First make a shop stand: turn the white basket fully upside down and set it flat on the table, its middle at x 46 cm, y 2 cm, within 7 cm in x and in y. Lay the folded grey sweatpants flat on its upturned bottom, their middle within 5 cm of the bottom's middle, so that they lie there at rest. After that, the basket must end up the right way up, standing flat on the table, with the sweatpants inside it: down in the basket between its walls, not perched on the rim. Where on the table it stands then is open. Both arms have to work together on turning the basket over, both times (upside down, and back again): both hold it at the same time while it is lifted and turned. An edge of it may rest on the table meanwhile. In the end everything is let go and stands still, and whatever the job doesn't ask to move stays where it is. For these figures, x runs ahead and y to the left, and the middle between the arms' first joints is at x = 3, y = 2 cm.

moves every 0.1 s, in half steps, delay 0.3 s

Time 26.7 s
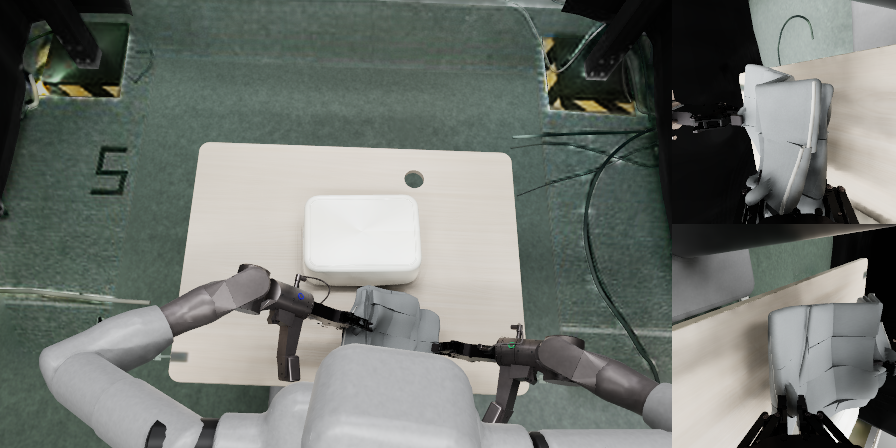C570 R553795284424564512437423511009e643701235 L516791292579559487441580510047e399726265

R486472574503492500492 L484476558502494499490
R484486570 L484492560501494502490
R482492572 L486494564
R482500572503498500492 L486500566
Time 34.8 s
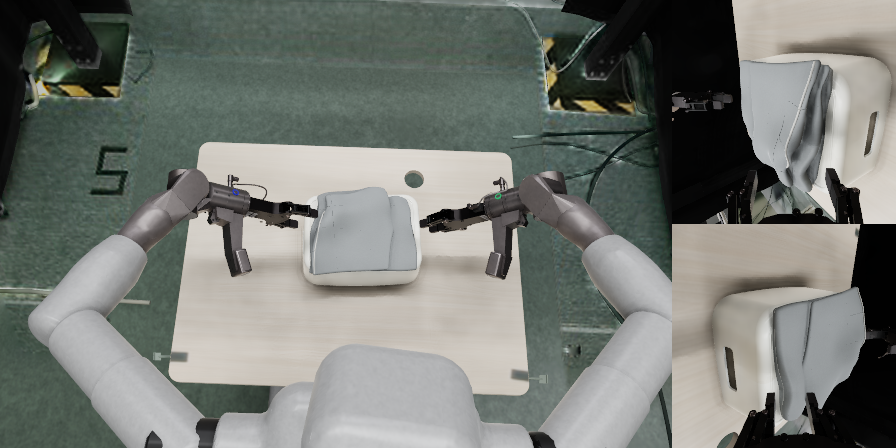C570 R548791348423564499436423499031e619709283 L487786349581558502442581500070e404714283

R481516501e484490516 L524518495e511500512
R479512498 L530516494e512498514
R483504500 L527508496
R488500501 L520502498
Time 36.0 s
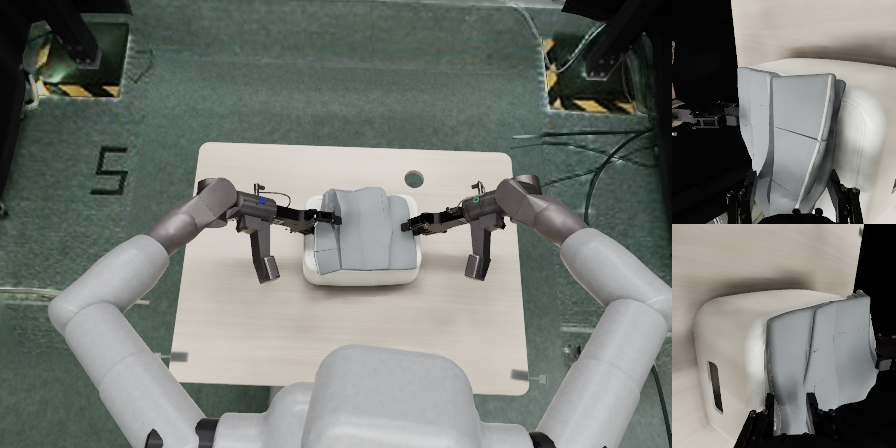C570 R540796348423564498436423498031e614709288 L499791348581559502441581498070e408716286

R493502497 L508500497
R496500498 L503500498
R496500498 L503500498
R496502498 L503500498
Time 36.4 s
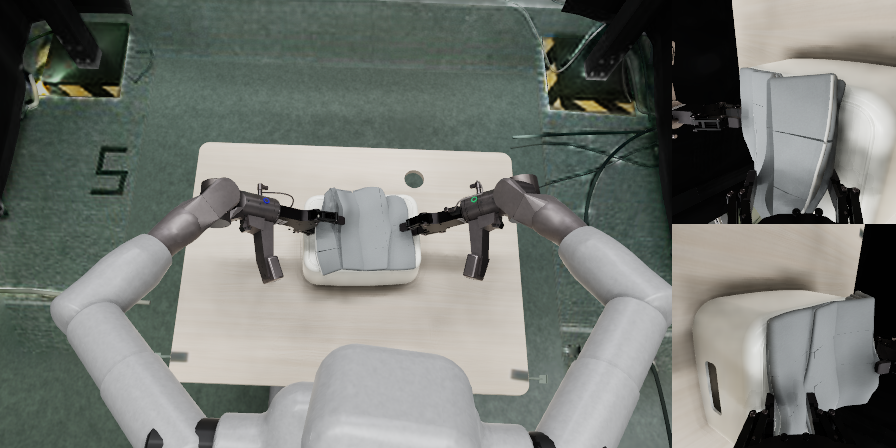C570 R540796348423564498436423498031e613709289 L500791348581559502441581498070e409717287

L503500498
hold
hold
hold
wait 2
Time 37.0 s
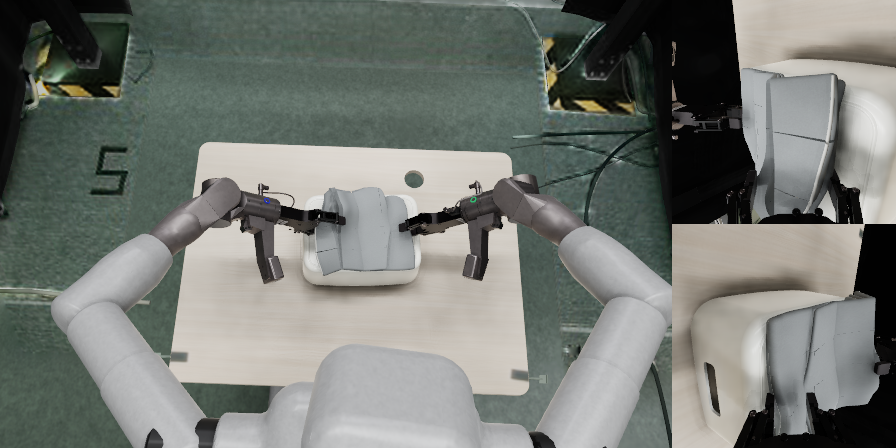C570 R539796347423564498436423498031e613709289 L500791347581558502442581499070e409717287

hold
R500500500499500498469 L500500500500500500460
R500500500499500498469 L500500500500498500460
R500498500500500500481 L500500500500498500460
R498496501501500502491 L498504497500500500460
R500496503501500502491 L499504498500500500460
R501498502500500500491 L499504498500500500460
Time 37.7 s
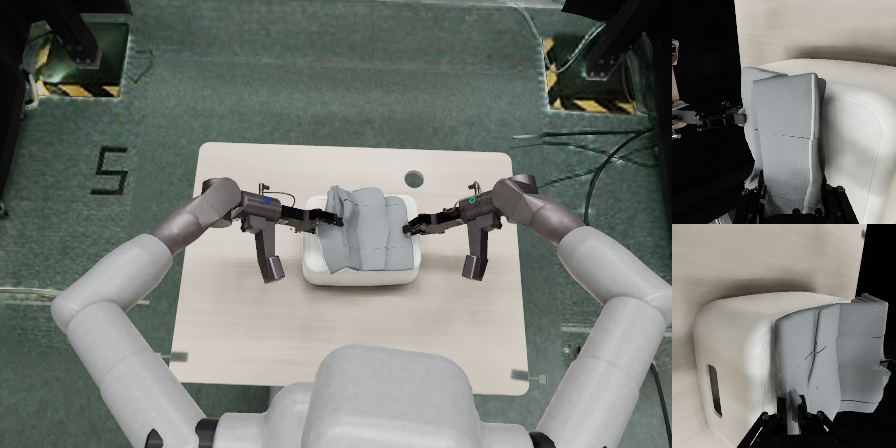C570 R539796347424565497435424498010e613709289 L501791348581558503442581498046e409717287

hold
hold
R501492502 L500492500
R501484502 L500484500
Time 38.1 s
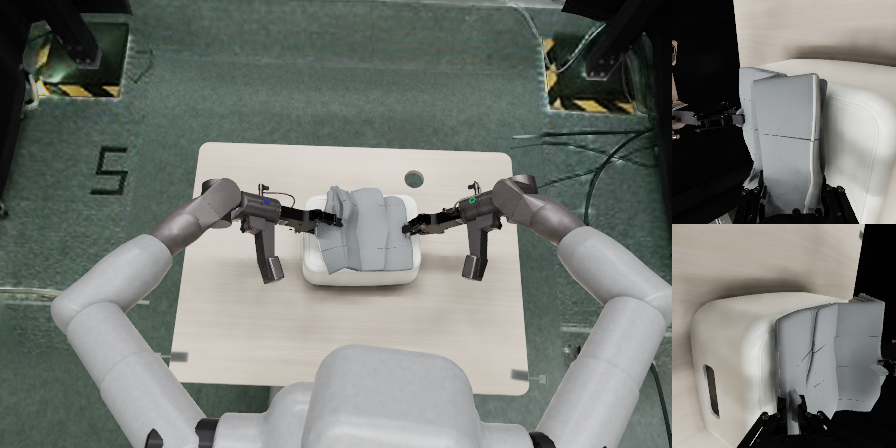C570 R539796347423564497436423498010e613708289 L500791347581558503442581499046e409716287

R501462502 L501460502
R501448502 L502440503
R502462503 L502454506
R504486502 L500480507
R504502499 L500494503
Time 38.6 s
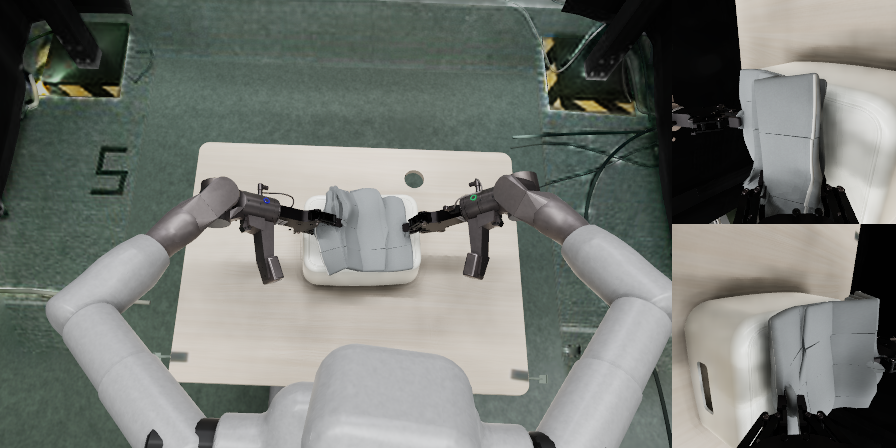C570 R539789347423564497436423498009e615706288 L500786347581559502441581498046e407715286

L501494504
L501494504
L501494504
L501494504
L500496503
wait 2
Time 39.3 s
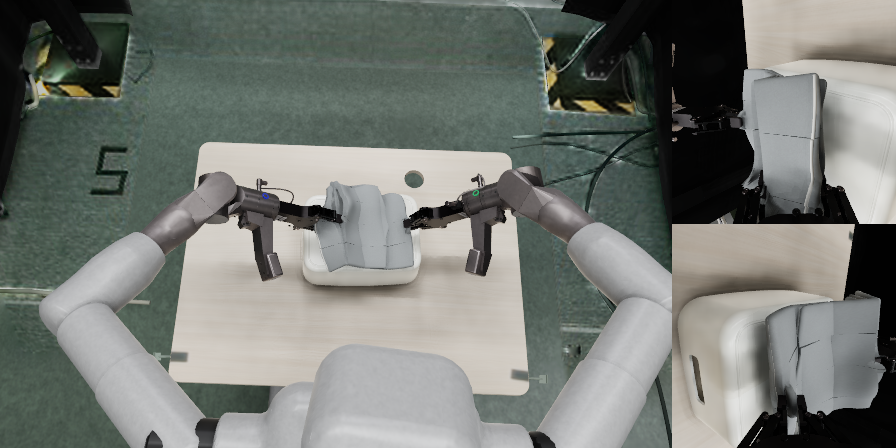C570 R539788347423564497436423497009e616705288 L500784347581558502442581499046e406713286

hold
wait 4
R499492471 L500492473
R498484442500502500492 L499486447
R498484428 L499488430498502501490
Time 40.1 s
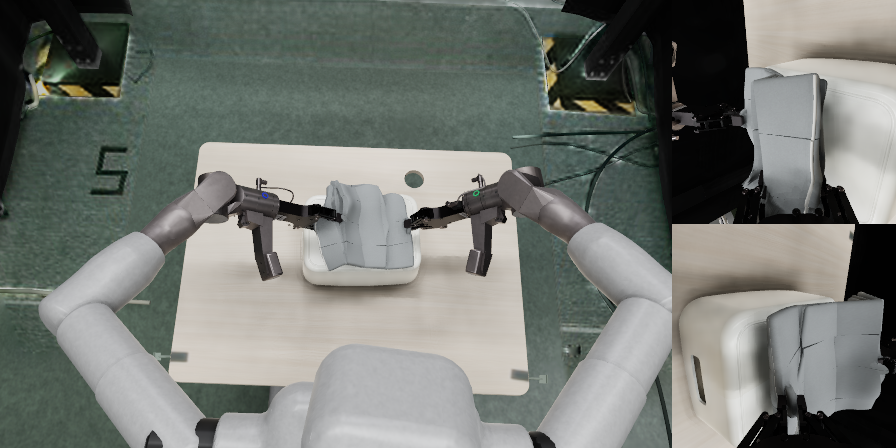C570 R539788347423564497436423498009e618704286 L500783347581558502442581499046e405713284

R497488426500502500492 L500496424498504501490
R497492426 L501498426
R497494426 L498504425
R497496426501502502492 L498506425497504500490
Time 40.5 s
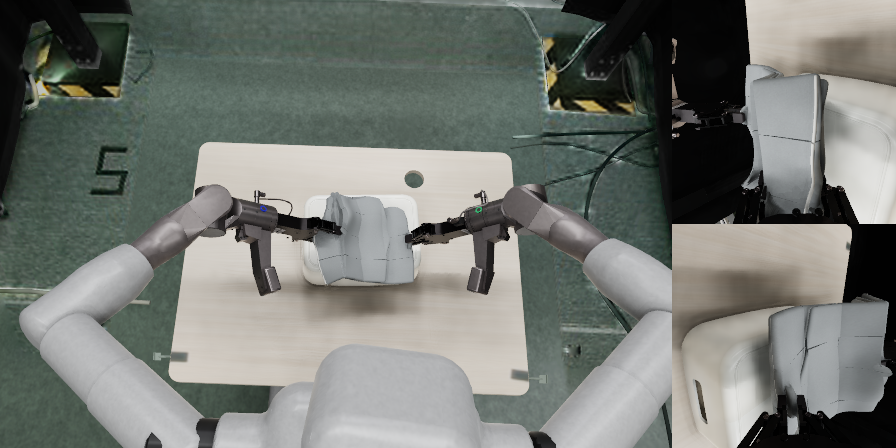C570 R539786336424565499435424499009e624702280 L500780338581558502442581499046e400711280

R498498425 L497508423
R499500450 L500506448
R497502451498502501492 L500506448
R499502440 L499506437500502500490
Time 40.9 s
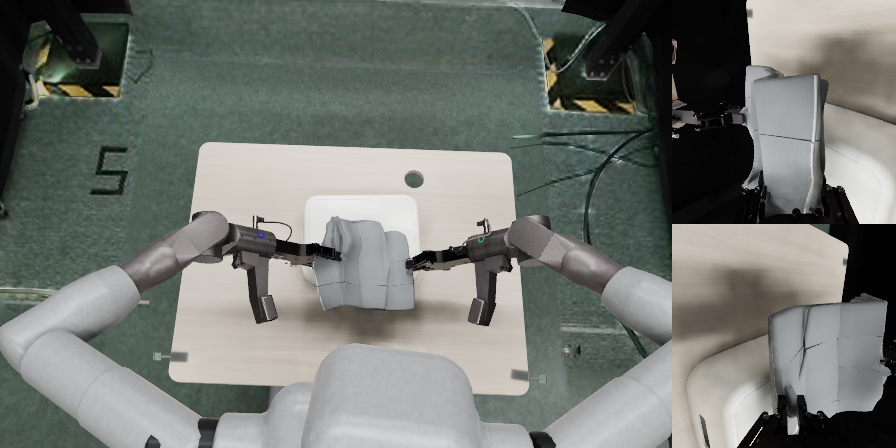C570 R539785320423564500436423499009e632700270 L500780322581558500442581501046e394709272

R499504422 L499508422
R497500451 L500506448e488504472
R497500451500502500492 L500506448498502501490e489504471
R499502440 L500506438
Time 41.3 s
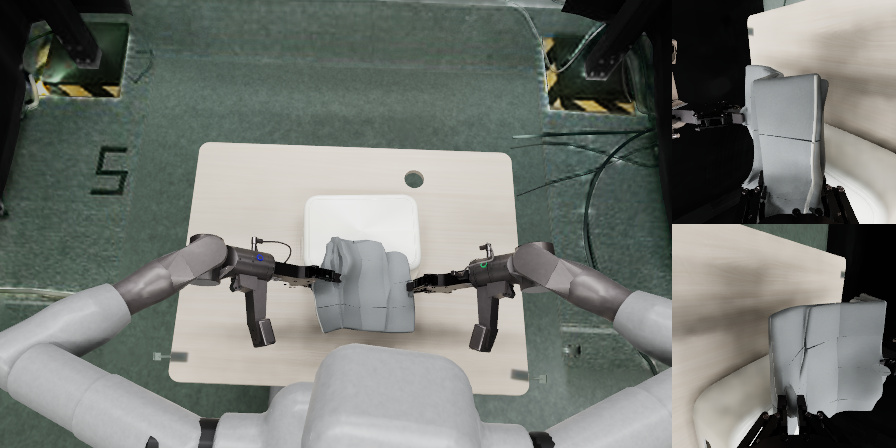C570 R539786309423564501436423500009e637699262 L500781311581558500442581502046e391707266

R497506423497504500492 L500506424497504500490
R498522431 L500524431
R498540438 L499544437
R497532458 L500538456
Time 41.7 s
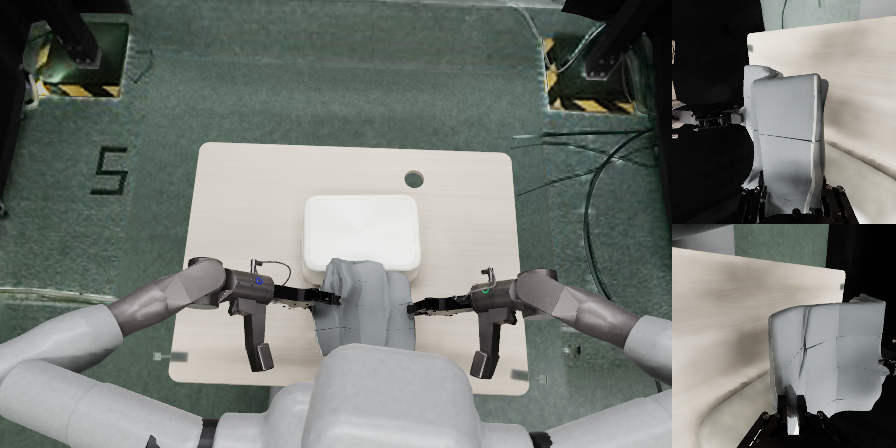C570 R539786297424564502436423501009e639699255 L499781300581558498442581503046e388707260

R497542478e495522503 L500548476
R498560494e488534518 L500564490
R497570492 L501574487
R498568494 L500570490
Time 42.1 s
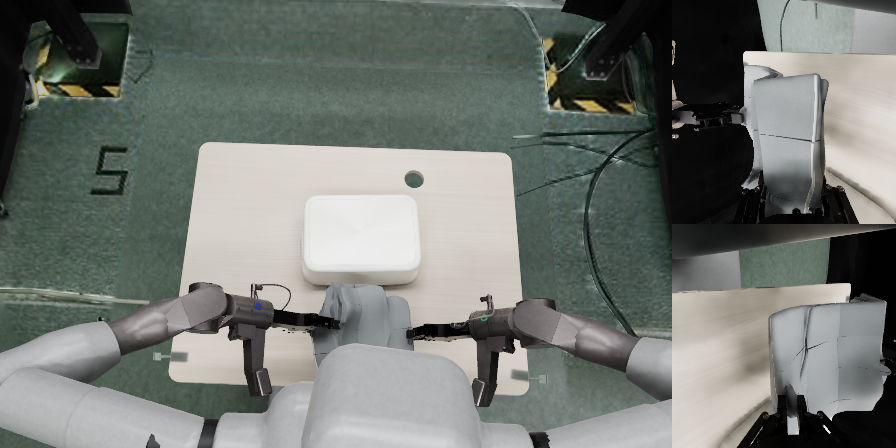C570 R539794289424564503436424502009e640701253 L499789292581558498442581503046e388708258

R499560496 L501562492
R500552497 L501554494
R499540498 L501544494
R499524498 L501528494
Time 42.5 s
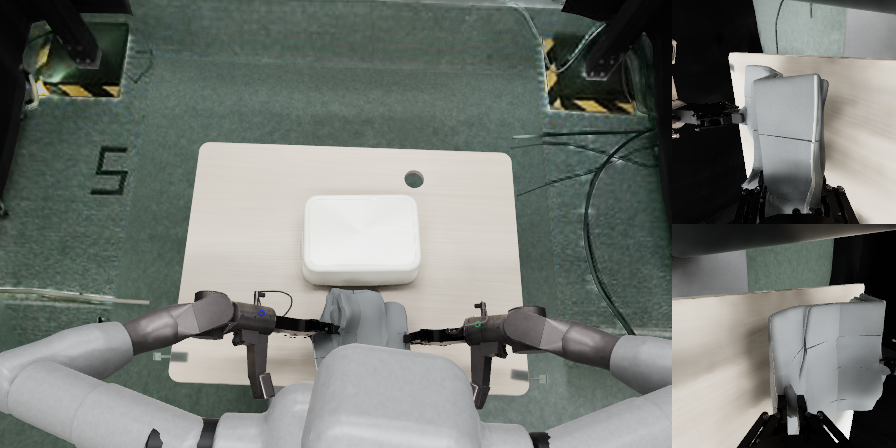C570 R539807289423564503436423502009e637707257 L499802292581558498442581503046e391714261

R499520498 L501522494
R498520501 L501522494
R499520498 L500524493e507518495
R499516498 L500520493e507518495
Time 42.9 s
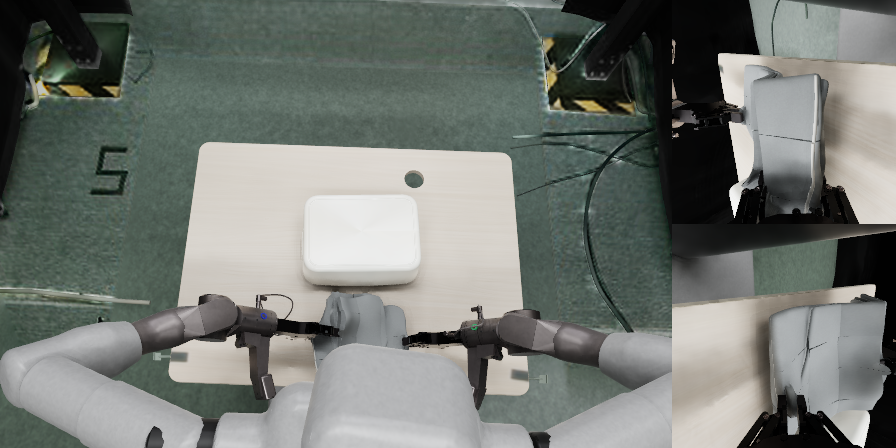C570 R539813289423564502436423502009e635711260 L499808292581558498442581502046e393718263

R500514500 L502516496
R498514501 L502514496
R498510501 L502510496
R500508500 L502512496
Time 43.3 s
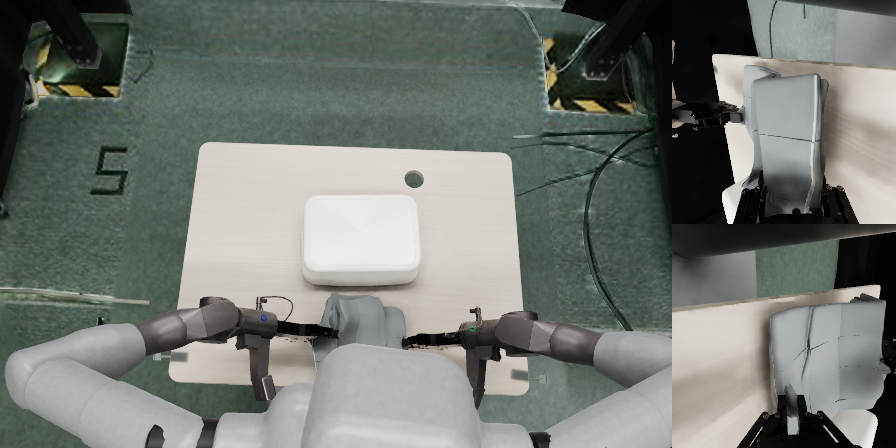C570 R539817288423564502436423502009e634712261 L499812291581558498442581502046e394720263

R500510500 L502514496
R498506501 L501510494
R497502500 L501506494
L501504494
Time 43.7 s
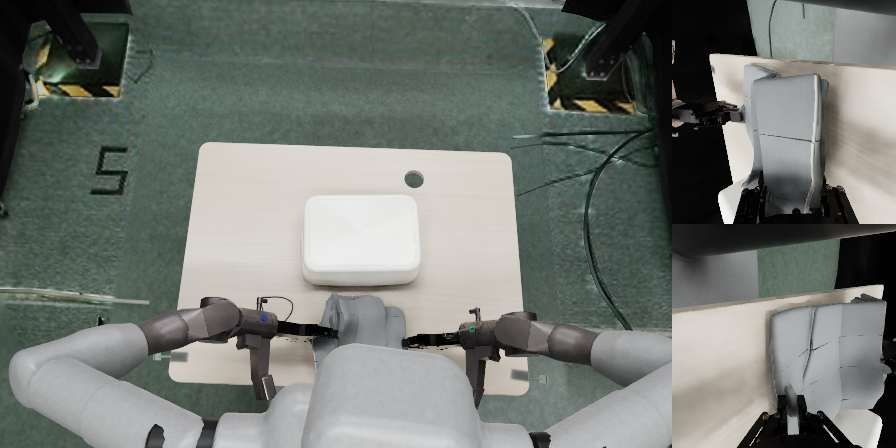C570 R539818288423564502436423502009e633713262 L499814292581558498442581502046e394721263

L503502493
L503502493
L503502493
L501502494
L502502496
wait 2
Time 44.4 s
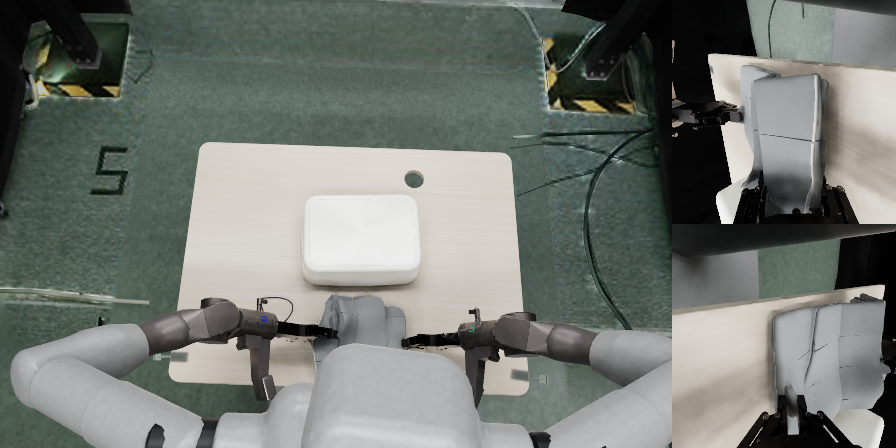C570 R539819288423564502436423502009e633714262 L499814292581558498442581502046e395721263

hold
hold
R503500500500500500524 L497500500500502500515
R503500500500500500524 L497498500500502500515
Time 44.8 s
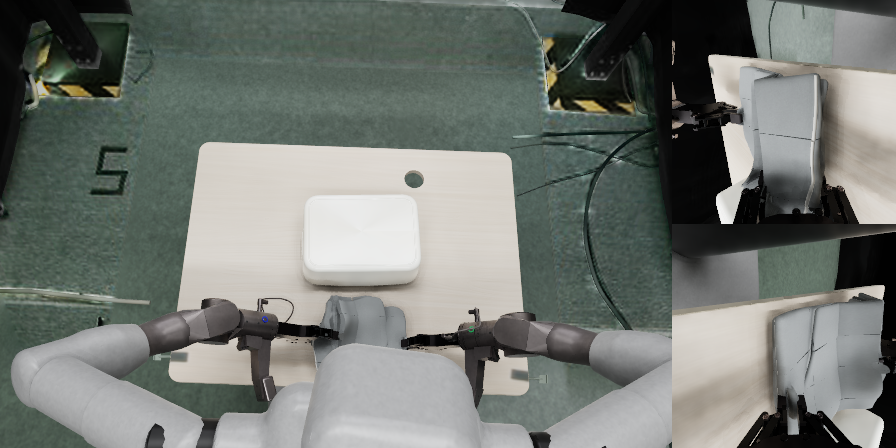C570 R539819288423564502436423502009e633714262 L499814291581558497442581502046e395721263

R510498500500500500518 L491498501500500500513
R516498501 L486496505
R527498503501502502500 L473496507
R536496509 L462496512
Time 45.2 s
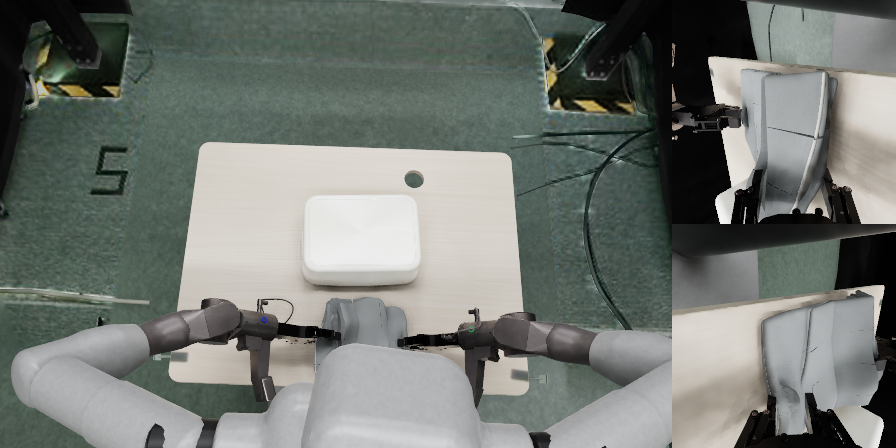C570 R539819288423564502436423502031e633713262 L498814291581558497442581502059e394721263

R547494528502504503500 L448498527503496498500
R549488549505506504500 L441498542505492497500
R540492543504504502500 L452502536503494498500
R535490546505504504500 L456500541503494498500
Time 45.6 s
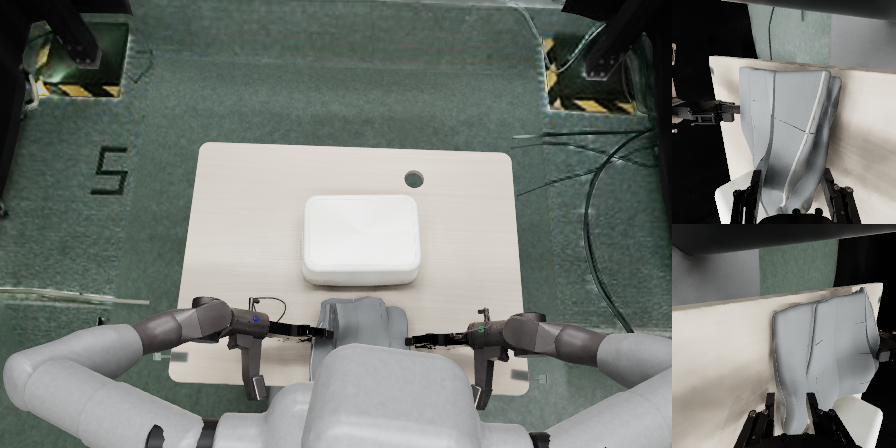C570 R545817290422562504438422502031e635712260 L492813293582557497443582502060e393719262

R539488556505506507500 L452496546503494498500
R545486564507506507500 L442496553505492497500
R540488567507506507500 L448498559504492495500
R534490569506506505500 L455502564505492497500
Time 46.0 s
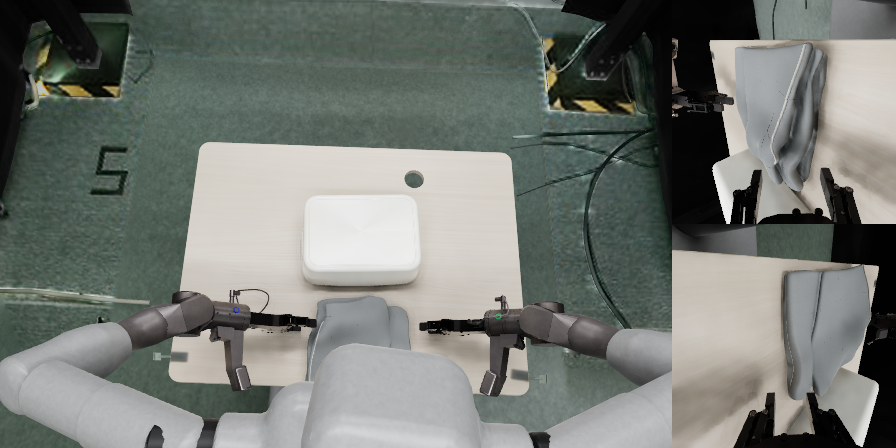C570 R553815300420559509441419502031e635711260 L483813300584554502446584501060e392718261

R526492565505506507500 L465500561505494497500
R514496568505506507500 L479500567505494497500
R502502572506506505500 L492502575505494497500
R496502571505504507500 L498500577504494495500
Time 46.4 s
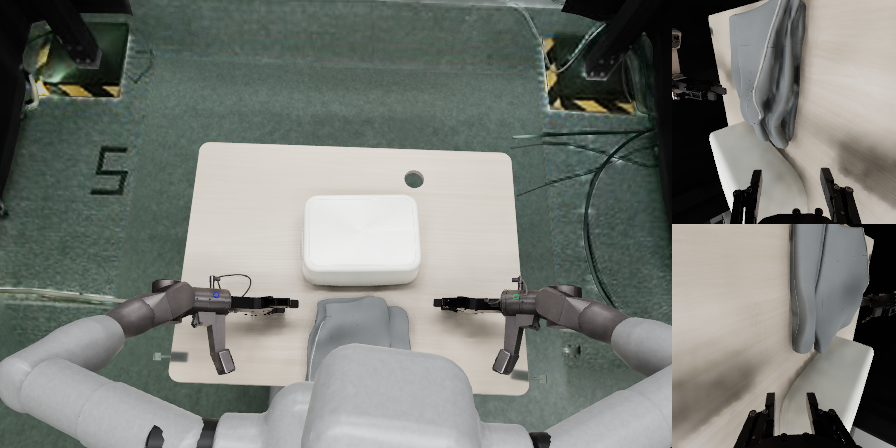C570 R560813313417554515445416501031e633712263 L474813310586551507449586500060e394719263

R495504569503504505500 L499500579504494495500
R493506573503506505500e465536527 L501500580502494496500
R491504570505504507500e462536527 L502500579502494496500e537530528
R496504542 L501498553503496498500e522522514
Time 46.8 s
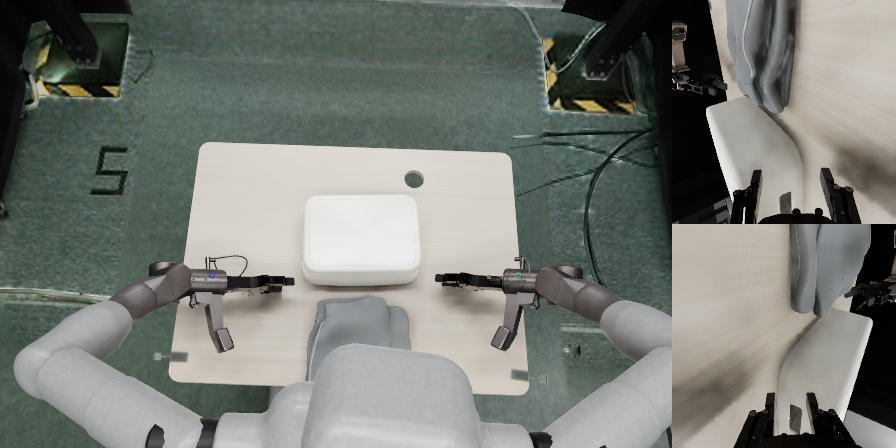C570 R560813328416550520449414500031e628717269 L474814324587548512452588500060e398723268

R497506534501502502500 L501500543503494498500
R497504537501504502500 L499502540
R494502541502504503500 L503500542502496499500
R496502532 L501498539503496498500
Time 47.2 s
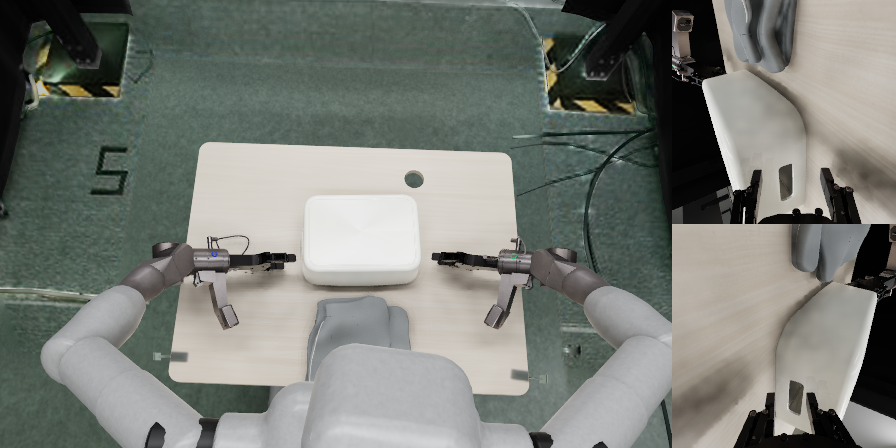C570 R559814337415547522451413499031e622721274 L474815335588546515454589499060e404727273

R497502524501502502500 L500498532
R497500520 L498498526
R499500513 L498496518
R498500511 L498498514
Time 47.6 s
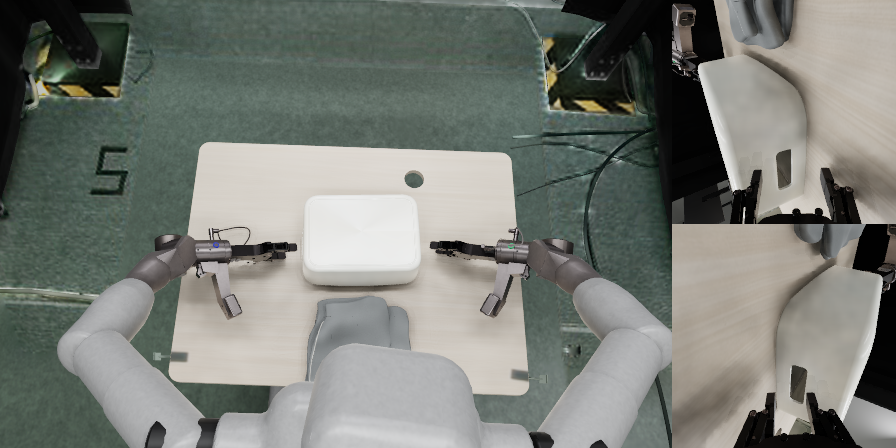C570 R558814345415546525453412499031e617724277 L475815342588544517455589499060e408730276

R500500510501500502500 L498500514502500499500
R498500511 L499500516
R499502513500502503500 L499500516500498500500
R499502513 L499498516
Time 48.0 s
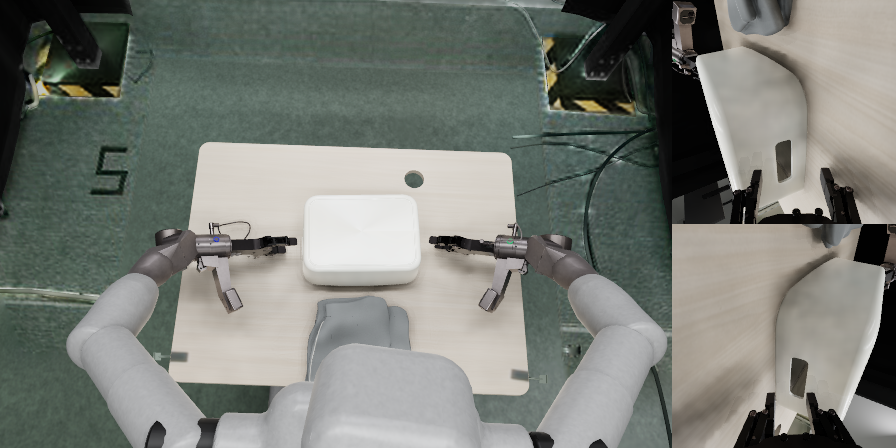C570 R558814347414545526453412499031e615726279 L475815345588544518455589499060e411731278

R499502506 L500496510
L499496506
L498498504
L498496504
